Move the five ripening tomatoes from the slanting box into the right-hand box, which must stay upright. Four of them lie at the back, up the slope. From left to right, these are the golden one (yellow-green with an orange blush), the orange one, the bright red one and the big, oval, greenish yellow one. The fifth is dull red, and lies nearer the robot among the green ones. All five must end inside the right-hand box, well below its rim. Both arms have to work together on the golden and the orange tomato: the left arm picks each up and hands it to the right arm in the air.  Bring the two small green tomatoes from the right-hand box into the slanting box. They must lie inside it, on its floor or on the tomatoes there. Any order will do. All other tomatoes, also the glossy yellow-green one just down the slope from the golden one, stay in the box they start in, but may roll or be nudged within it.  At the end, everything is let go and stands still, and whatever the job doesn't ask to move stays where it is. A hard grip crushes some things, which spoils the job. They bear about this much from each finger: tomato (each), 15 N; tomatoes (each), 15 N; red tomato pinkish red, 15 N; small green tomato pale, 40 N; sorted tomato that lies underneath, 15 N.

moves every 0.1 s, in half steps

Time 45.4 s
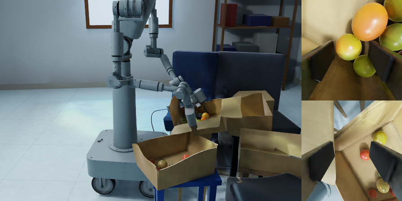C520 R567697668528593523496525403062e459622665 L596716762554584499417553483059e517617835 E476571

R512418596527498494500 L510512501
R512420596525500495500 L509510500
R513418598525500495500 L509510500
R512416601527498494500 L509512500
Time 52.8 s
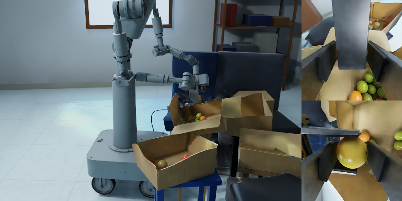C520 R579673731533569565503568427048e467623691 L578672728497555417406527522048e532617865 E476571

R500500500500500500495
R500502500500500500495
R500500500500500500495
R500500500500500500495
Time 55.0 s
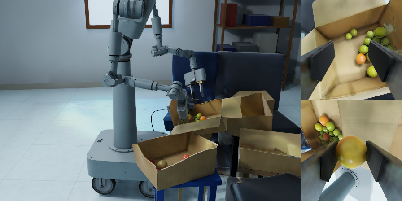C520 R555692691524584549487552416045e451622673 L581678747511584447426543552059e529618865 E476571

R435570399484506516500 L506556515539516467500e470510441
R435570399484506516500 L505556513539516467500e453514435
R435572399484506516500 L497556511535514469500
R436576401482506517500 L501552511534516467500
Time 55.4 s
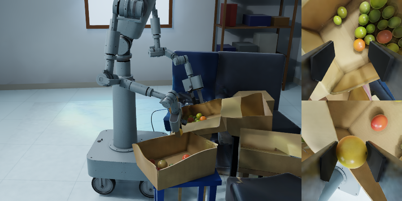C520 R542708669516592536477539411045e447620666 L583690751530591471445541572059e524619854 E476571

R446590418484506516500 L504546511534514470500e464502447
R456602433484506513500 L505542509535514472500e454504441
R477602471488504511500 L502544504524510482500
R498598508490504510500 L508544502516508487500
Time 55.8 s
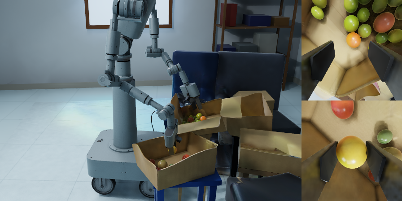C520 R533730657508597525470526408045e450621664 L584700753544589487458533585059e519619844 E476571

R504576520494502506500 L511538503512504489500e471500468
R506556519 L513534502510502492500e463500466
R502540512 L506524499
R503530510 L509518500
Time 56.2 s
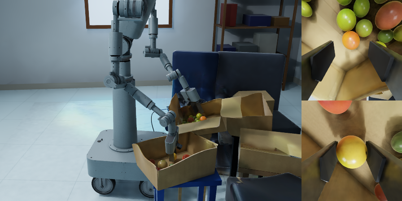C520 R534741660506597523469524408045e456622666 L586706753548587491461530587059e515618839 E476571

R502516503 L506508499e488500491
Le484502495
hold
hold
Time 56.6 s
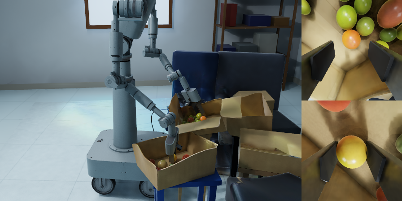C520 R534743660506597523469524408045e457622666 L587706753548587491461530587059e514618838 E476571

hold
hold
hold
R500500500500500500514 L506508499499502498500
R500500500502500499513 L511518499497502495500
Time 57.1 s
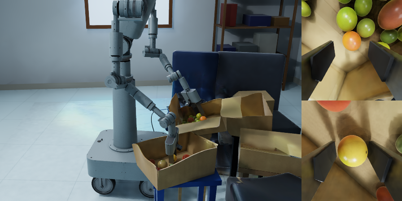C520 R534743660506597523469524408055e457622666 L587707752548587490462531587059e514618838 E476571

R500480496 L512520500
R497460490 L512520500501502497500e491498489
R499432487502500499500 L512520498e491496484
R496412484505498497500 L512520498
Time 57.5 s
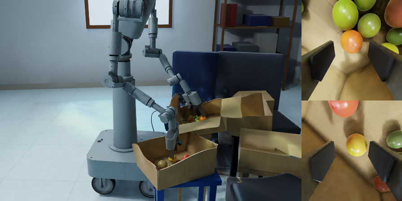C520 R535731659507596525470526408058e453621665 L590713752550586489464532588059e514618836 E476571

R518404515509496491500 L511518499
R540402551511496487500 L509514500
R546406571515494485500 L508512498
R548408574516494484500 L508512498
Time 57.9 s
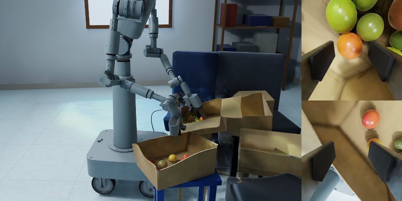C520 R542711670515593534477537410058e448621666 L592716752550586489464532588059e516616834 E476571

R549410576517494486500 L508510498
R550410578517494486500 L508510498
R553410578515496485500 L508512498
R552410577515496485500 L508510498
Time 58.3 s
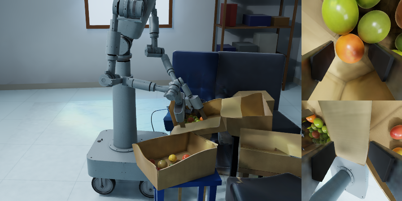C520 R552691686523586546484550415058e450621671 L593719752550586489464532588059e519615832 E476571

R551408579516494487500 L506508499
R552412577514494488500 L506508499
R553412576516494484500 L504506500
R552410577518494483500
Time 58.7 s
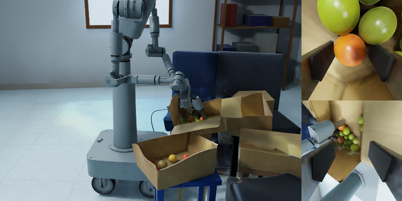C520 R563672703529577557494561421058e456623676 L594720752550586489464532588059e520614831 E476571

R548416574516494484500
R547422572515494485500
R538456561511496491500
R533488551506498494500
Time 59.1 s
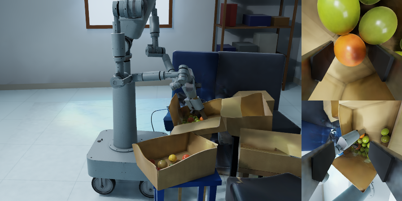C520 R572659718533569565502568427058e462623682 L594720751550586489464532588059e520614831 E476571

R520506537
R511514524
R503508510
hold
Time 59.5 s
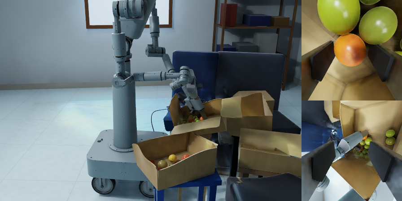C520 R574661722533568565502569427058e463623684 L594720751550586489464532588059e520614831 E476571

hold
hold
L500498500499500498495
L501498497499500498495
L500500496500500500495
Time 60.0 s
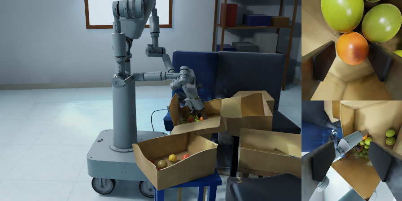C520 R574661722533568565502569427058e463623684 L595720751551585489464533587054e520614831 E476571

L502498499500500500495
L502498499500500500495
L500500500500500500495
L500500500499500498495
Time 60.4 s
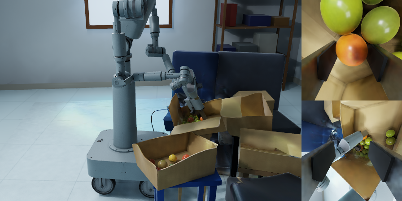C520 R574661722533568565502569427058e463623684 L595720751551585489464533587048e520614830 E476571

L500500500500500500495
L500500500500500500495
L502498499499500498495
L500500500500500500495
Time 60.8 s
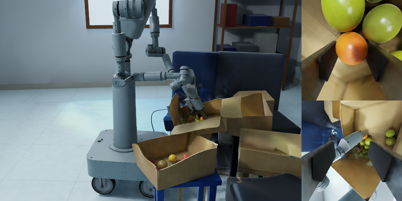C520 R574661722533568565502569427058e463623684 L595719751551585489464533587047e520614831 E476571

L500500500500500500508
L491484500
L482470505
L472458507
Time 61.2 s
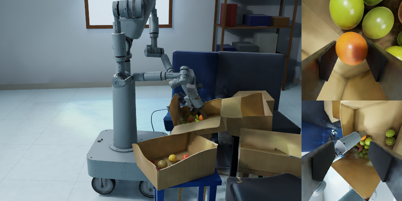C520 R574661722533568565502569427058e463623684 L593714751551585489464533587047e517616834 E476571

L467450507
L462444505
L459440509
L471456505
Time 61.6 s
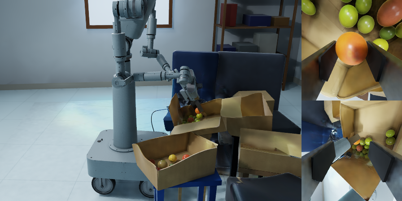C520 R574661722533568565502569427058e463623684 L586703753551585489464533587047e509620839 E476571

L480472502e467506502
L491488500e477502496
L495498498
hold
